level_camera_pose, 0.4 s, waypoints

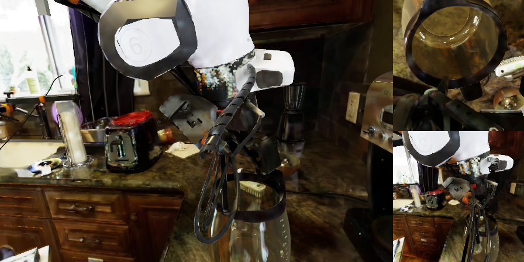R 86 177 365, 24 92 31, -43 -19 88, 84. Camera 369, -2 27 96, 100 6 0
R522544341524592531457481588084

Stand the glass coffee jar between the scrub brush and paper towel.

R513556347525592529458483589084
